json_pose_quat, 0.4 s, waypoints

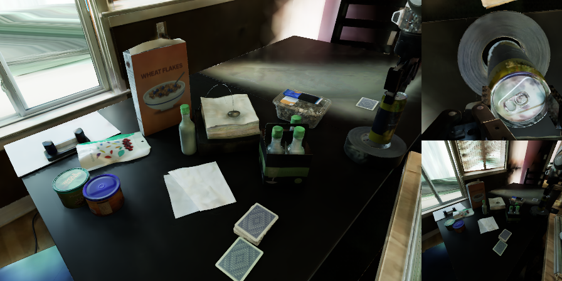R 204 -291 191, -2 1 -100, 25 97 1, 53. Camera 198 505 534, 50 -63 -59, -80 -60 -3
{"arm": {"position": [0.204, -0.291, 0.191], "rotation": [0.010, -0.124, -0.992, -0.006], "gripper": 0.053}}

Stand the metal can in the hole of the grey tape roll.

{"arm": {"position": [0.207, -0.291, 0.156], "rotation": [0.003, -0.122, -0.993, -0.003], "gripper": 0.013}}
